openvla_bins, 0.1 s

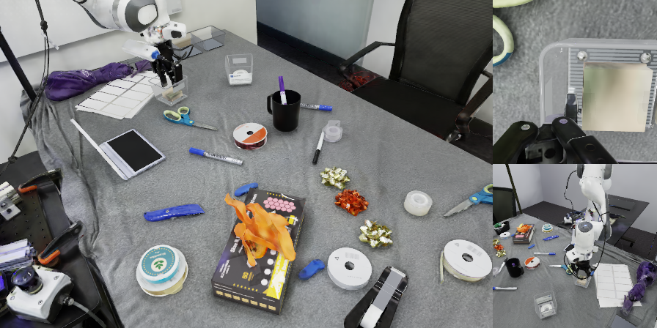R -262 -268 1161, 5 74 67, -76 -40 50, 58. Camera 624, -6 -73 -68

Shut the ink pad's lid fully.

128 120 121 128 128 128 170
